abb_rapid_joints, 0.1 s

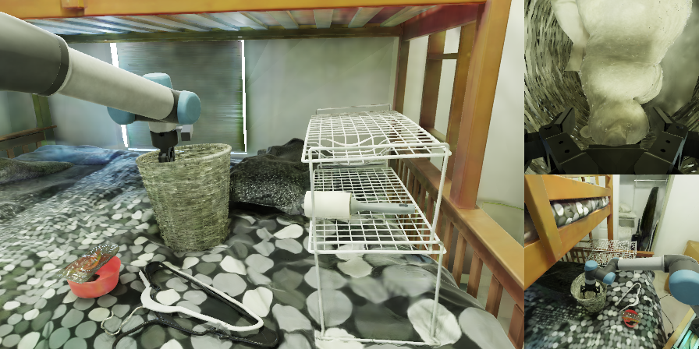R joints -152 -47 65 -116 -87 60, 631 507 180, 10 12 -99, -52 -84 -15, 79. Camera 232 -476 511, 58 76 -30, 79 -61 -1
MoveAbsJ [-151.7,-46.8,65.0,-116.2,-86.9,60.2], vmax, fine, tool0;
g_MoveTo 79.0;

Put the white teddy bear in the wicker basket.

MoveAbsJ [-151.7,-47.0,63.8,-115.0,-86.9,60.3], vmax, fine, tool0;
g_MoveTo 79.3;
